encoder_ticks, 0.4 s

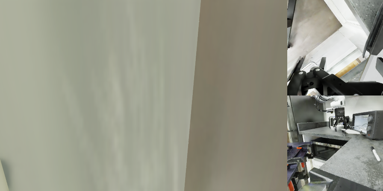R joints -9 6 22 -146 -7 157 90, 472 113 59, 9 3 -100, 95 29 10, 88. Camera -134 547 546, 64 -60 -47, -68 -73 0
1942,2117,2294,391,1968,3835,3075,88

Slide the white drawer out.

1933,2024,2296,302,1936,3803,2743,88
